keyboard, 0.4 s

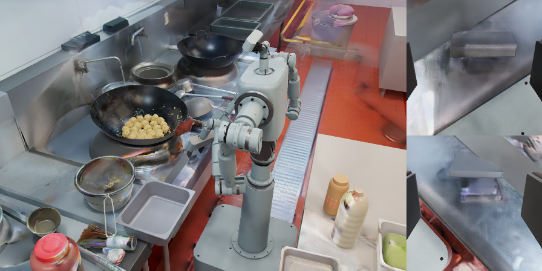R 33 1257 1818, -59 77 -25, -39 0 92, 64. L -51 1246 1646, -28 89 37, 81 0 59, 72. Camera 1381, 0 56 83, 100 0 0

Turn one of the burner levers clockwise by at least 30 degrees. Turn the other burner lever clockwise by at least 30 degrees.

R> a4 f5 s2 x2 L> a4 f6 w3 x1
